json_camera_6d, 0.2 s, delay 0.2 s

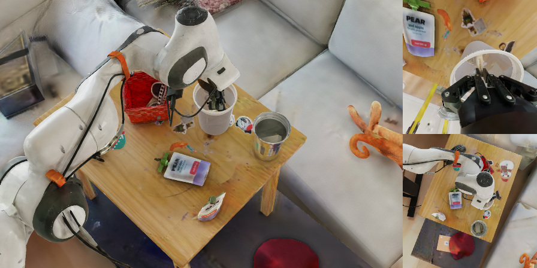R 54 -79 1316, 21 51 83, 9 -86 50, 15. Camera 1180, 0 -51 -86
{"arm": {"position": [0.054, -0.079, 1.316], "rotation": [-0.973, 0.026, 0.228, 0.095, -0.859, 0.502], "gripper": 0.015}}

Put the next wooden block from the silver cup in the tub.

{"arm": {"position": [0.050, -0.082, 1.313], "rotation": [-0.976, 0.015, 0.219, 0.095, -0.872, 0.481], "gripper": 0.030}}
